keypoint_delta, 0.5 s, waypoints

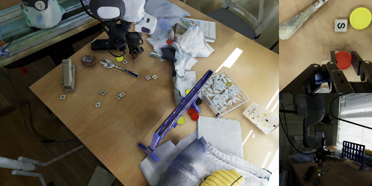R -17 648 536, 0 100 0, -51 0 86, 30. Camera 676, 2 89 46, 100 -2 0

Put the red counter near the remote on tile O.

R501499498507500483488500517
